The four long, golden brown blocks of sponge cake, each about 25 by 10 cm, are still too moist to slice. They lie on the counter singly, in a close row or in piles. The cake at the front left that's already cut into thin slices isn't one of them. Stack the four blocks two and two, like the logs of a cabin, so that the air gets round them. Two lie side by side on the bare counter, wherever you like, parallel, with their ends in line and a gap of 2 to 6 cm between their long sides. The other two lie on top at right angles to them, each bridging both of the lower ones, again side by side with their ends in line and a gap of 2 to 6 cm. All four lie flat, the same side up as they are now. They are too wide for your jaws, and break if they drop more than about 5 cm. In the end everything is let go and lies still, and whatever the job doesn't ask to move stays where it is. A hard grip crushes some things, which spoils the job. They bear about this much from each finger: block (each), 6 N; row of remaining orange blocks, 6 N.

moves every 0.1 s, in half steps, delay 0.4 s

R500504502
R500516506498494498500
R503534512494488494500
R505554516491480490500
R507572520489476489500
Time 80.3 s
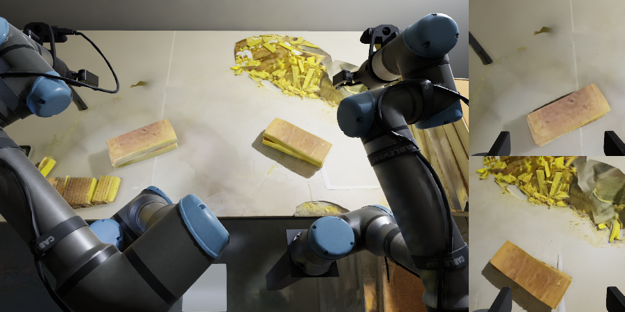C559 R587645394501587550600499500087 L394646391500588548600499502087

R509586520487470489500
R513600519483468489500
R517610515483464489500
R521618511483460491500
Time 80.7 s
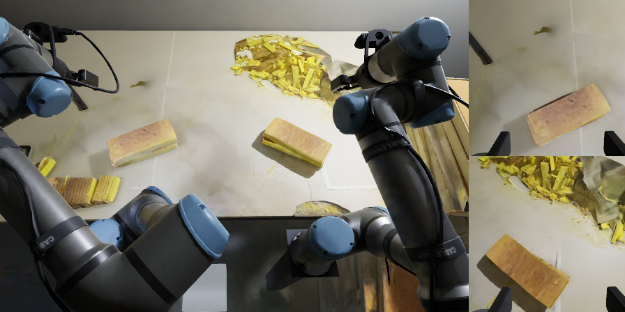C559 R588654397500589546599495511087 L394646391500588548600499502087

R522622505484456493500
R524626499484456495500
R526628491486456497500
R527624482488456499500
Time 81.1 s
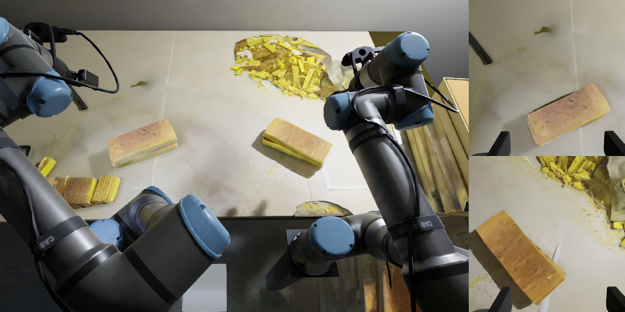C559 R590673400497593537594490533087 L394646391500588548600499502087

R525618477490458501500
R522610471490460503500
R520600469492464504500
R518588467494468504500
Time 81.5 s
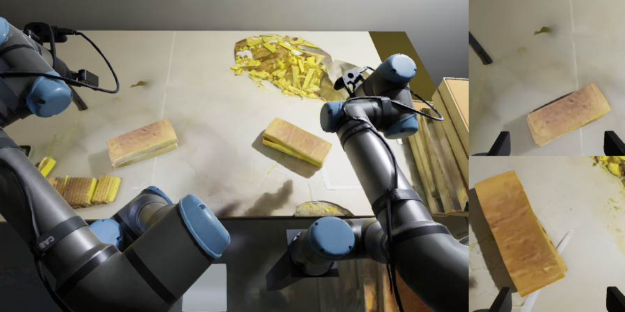C559 R595696398490596526580492559087 L394646391500588548600499502087

R514574469496472504500
R510560471496476504500
R507544480498482504500
R503526486500490504500
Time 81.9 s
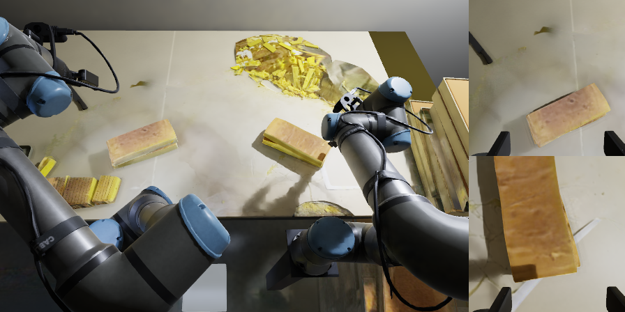C559 R599714393483597518564497576087 L394646391500588548600499502087

R502512494
hold
hold
hold
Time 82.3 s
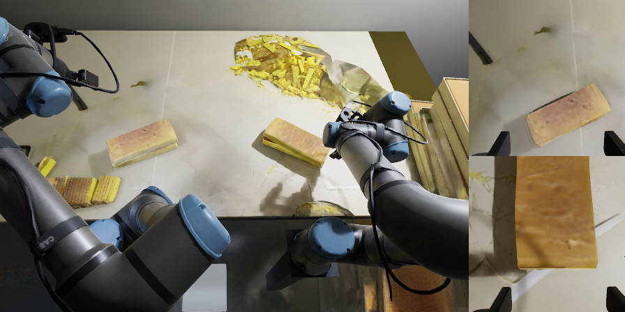C559 R600723389479597514555500584087 L394646391500588548600499502087

hold
L502500506500504500500
L511502523498514502500
L525504551496532504500
L542510578492550506500
L564520603490564507500
L593534625490576509500
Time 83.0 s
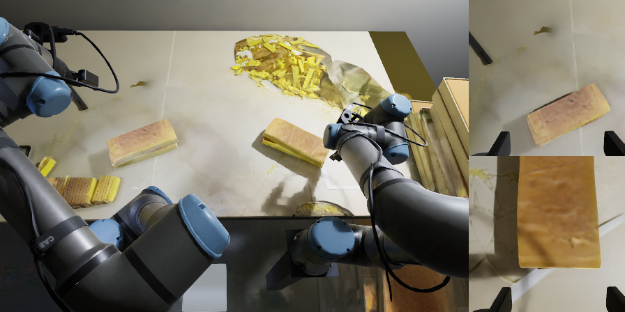C559 R600724388478596514554500584087 L394646392501588548600499499087

L626550641491586511500
L665570649491596511500
L705594645491602513500
L742618631493606512500
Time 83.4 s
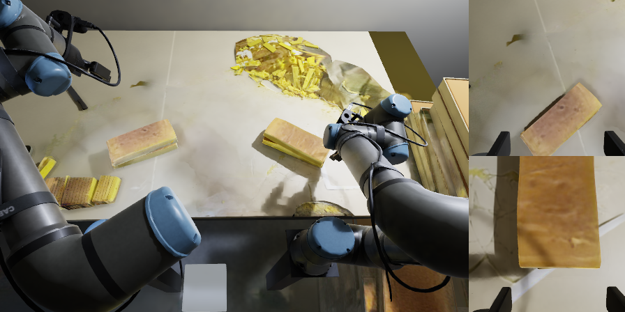C559 R600724388478596514554500584087 L405649409514590541593502463087

L774638605495606512500
L684596558496568506500
L694606533496568506500
L721624512496574506500
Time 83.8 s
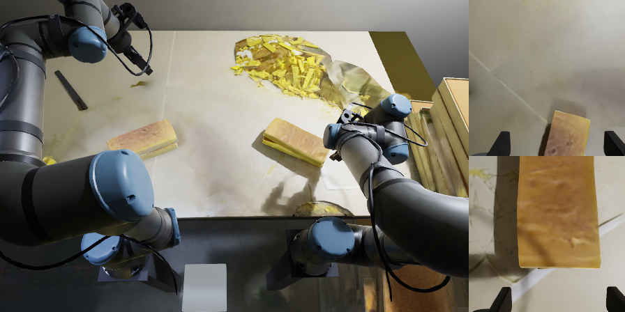C559 R600724388478596514554500584087 L439665435527594522553505416087

L703612509496566506500
L689612485496558504500
L694622465498560504500
L674608466498554504500
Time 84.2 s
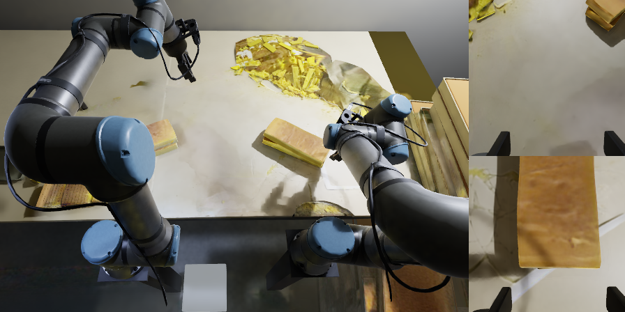C559 R600724388478596514554500584087 L480686443529595505506504400087

L648598454498546504500
L633590448498542504500
L654608433498548504500
L592566457500530502500
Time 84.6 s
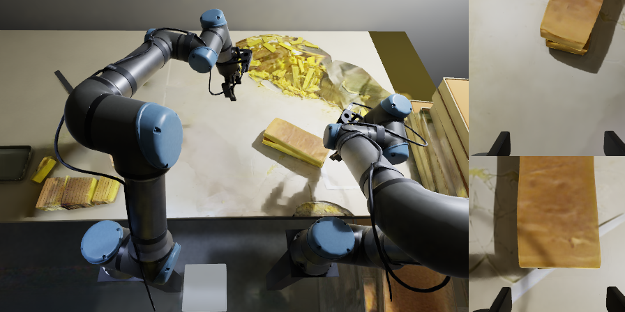C559 R600724388478596514554500584087 L515708438526596493468502405087

L539532480500512500500
L510508495
hold
hold
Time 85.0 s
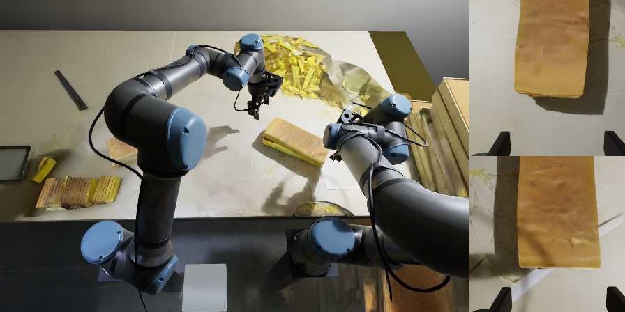C559 R600724388478596514554500584087 L537723429522597486447500415087

hold
R502512500500502500470 L504512502500502500470
R502522500500502500470 L506522504500502500470
R504530500500502500473 L508530506500502500471
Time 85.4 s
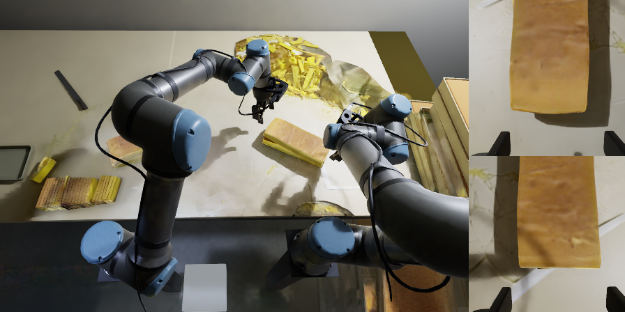C559 R600724388478596514554500584087 L538724429522597486446500416087

R502522500500502500490 L506524504500502500488
R502520500 L504522502
R500518500 L502520500
R500520500 L500522500
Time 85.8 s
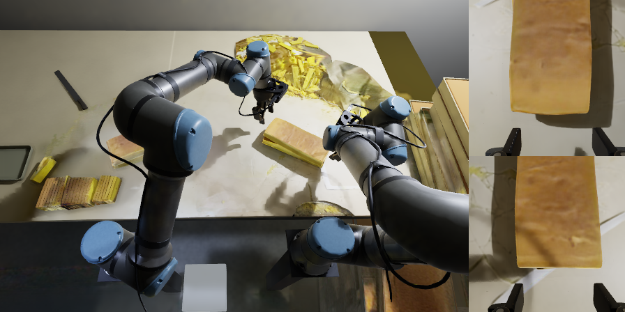C559 R600727388478596515555500583057 L538727429522597486445500416057

R500518500 L500522498
R500518500 L500522498
R500516500 L500520498
R500514500 L500518498
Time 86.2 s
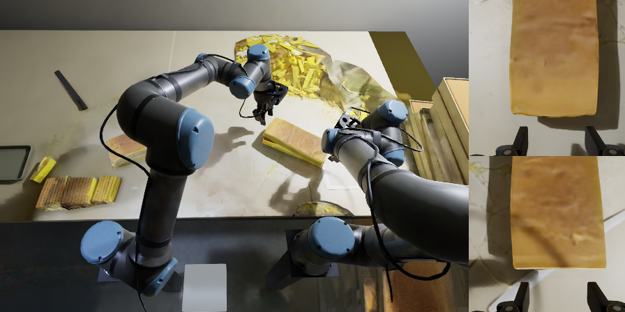C559 R601730388478596515556500583058 L539730430522597486445500417057

R500512500 L500514500
R500512500 L500514500
R500510500 L500514500
R500508500 L500512498
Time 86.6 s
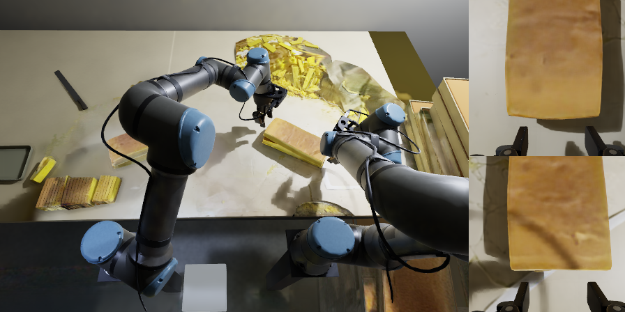C559 R601733388478596515556500583058 L539733430522597486445500417057

R500508500 L500512498
R500508500 L500510498
R500508500 L500510500
R500506500 L500510498
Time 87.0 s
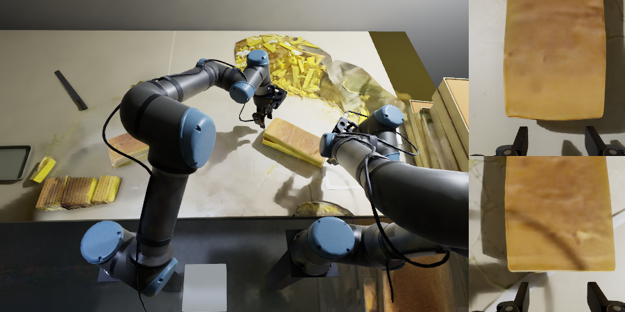C559 R601735388478596515556500583058 L539735430522597486445500417057

R500506500 L500510498
R500504500 L500508498
R500504500 L500508500
R500504500 L500508500
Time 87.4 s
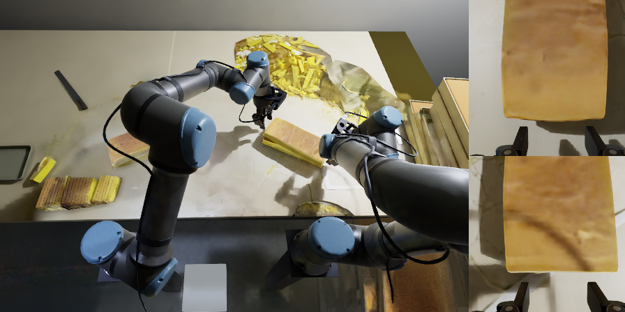C559 R601736388478596515556500583058 L539736430522597486445500417057

R500506500 L500508500
R500506500 L500508498
R500506500 L500510498
R500506500 L500508498
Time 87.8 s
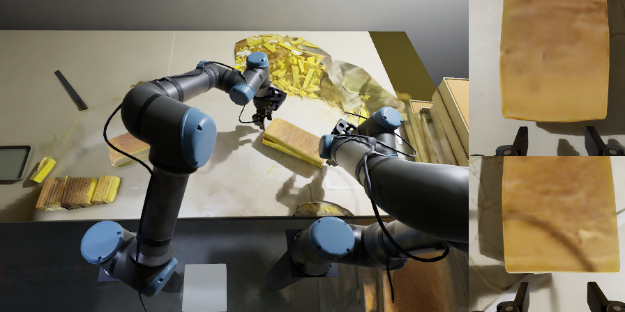C559 R601737388478596515556500583058 L539737430522597486445500417057

R500506500 L500508500
L500506500
hold
hold
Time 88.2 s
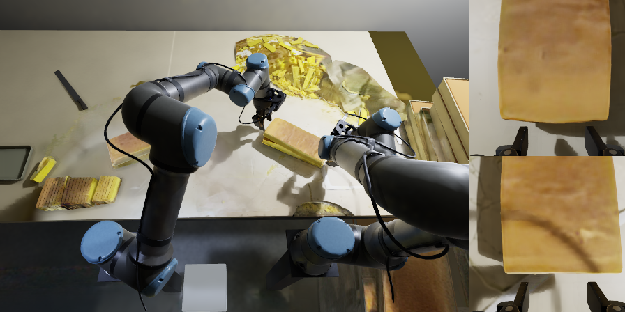C559 R601738388478596515556500583058 L539738430522597486445500417057

hold
hold
R496500502 L508500494
R494500504 L515500489
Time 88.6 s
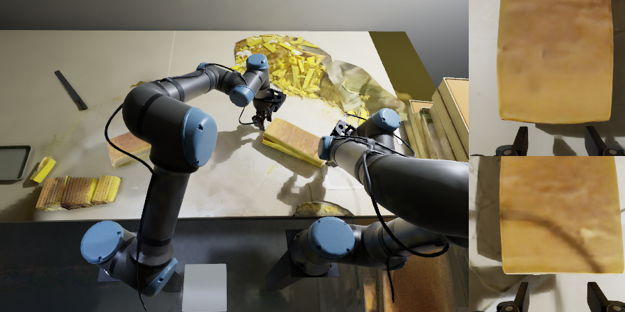C559 R601739388478596515556500583058 L539739430522597486444500417057

R492500506 L519500485
R492500506 L517500487
R492498506 L518498491
R494498506 L516498491
R496498506 L512498493
R496498506 L510498493
R494498506 L508498496
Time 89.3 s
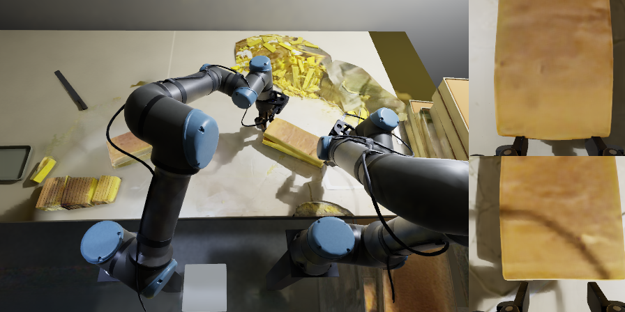C559 R599739389478596514556500583058 L542739427522597486444500417057

R494498506 L506498498
R496498504
hold
hold
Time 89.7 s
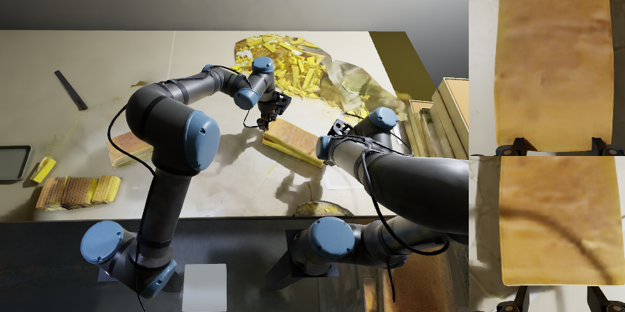C559 R598739390478597514556500583058 L544739426522597486445500417057

R500494502 L502494498
R500488502 L502490500
R500478502 L500478500
R500468502 L500466502
R500470502 L500466500
R500482502 L500478502
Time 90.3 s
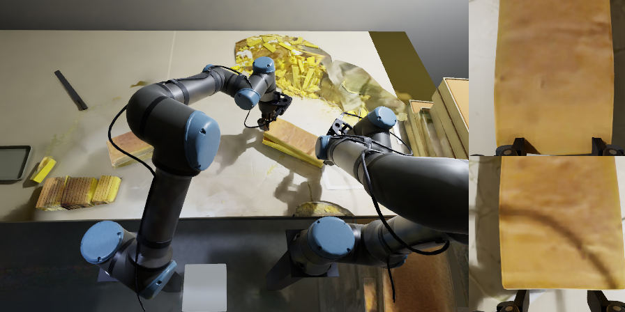C559 R598738390478597514556500583058 L544739426521597485445500417057

R498494502 L500490500
R498496502 L500494500
R500498502 L500494500
R500498502 L500496500
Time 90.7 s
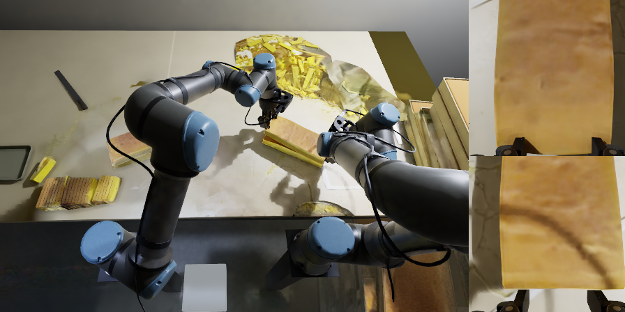C559 R598734390478597514556500583058 L544735426521597485445500417057

L500496500
hold
hold
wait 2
R488498501 L492500504
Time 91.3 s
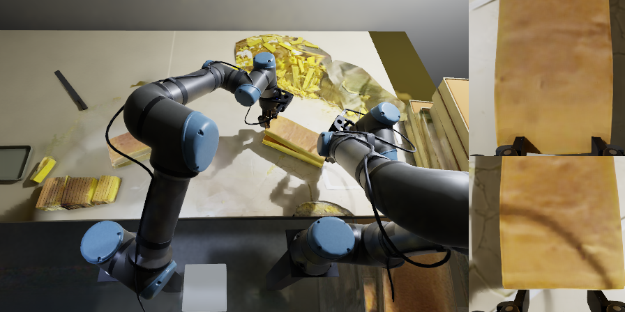C559 R598734390478596515556500583058 L544734426522597486445500417057

R476500499500504500500 L484500509500504500500
R466500498500506500500 L477500511500506500500
R466502496498508500500 L475500511500508500500
R468500496500506500500 L475498511500508500500
R468500496500506500500 L475500511500508500500
R468500496500506498500 L477500511498508500500
R468500498500508498500 L475500511500506500500
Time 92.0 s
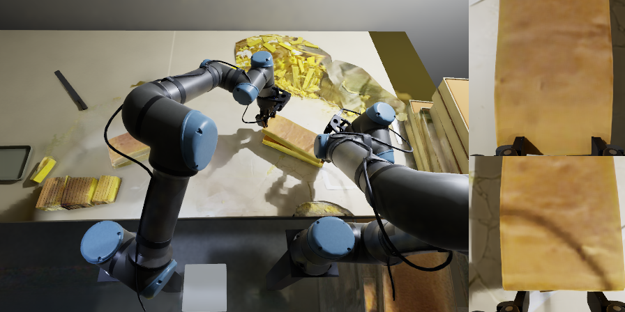C559 R593733390479596515558500581058 L541734428521597485442500419057

R468502498500508500500 L477500511500506500500
R468502498500506500500 L474502509500506500500
R468502498500506500500 L477500511500506500500
R468500498500506500500 L475500511500506500500
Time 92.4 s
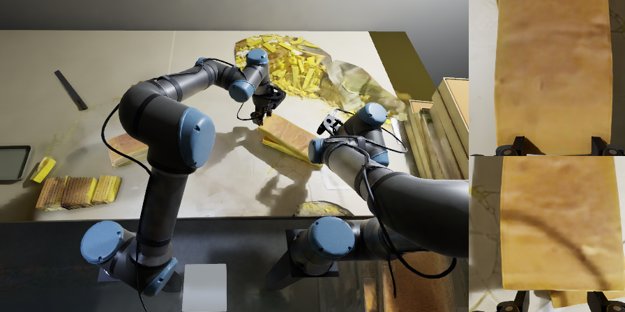C559 R587733390480597516562500579058 L536733430521597484438500422057

R468500498500508500500 L474500509500506500500
R468500498500506500500 L474500509498506502500
R476502497 L480500507
R476502499500504500500 L482500509500504500500
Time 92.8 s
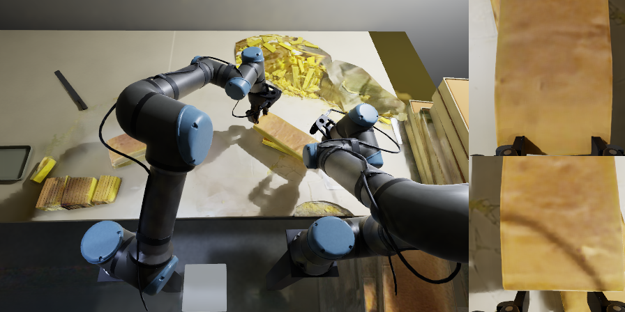C559 R581734390480597517565500576058 L532734432520597484435501424057

R474500499 L478506507500506500500
R468500500500506500500 L474504509500506500500
R468500498500506500500 L474500509498506500500
R468502498500508500500 L474500509
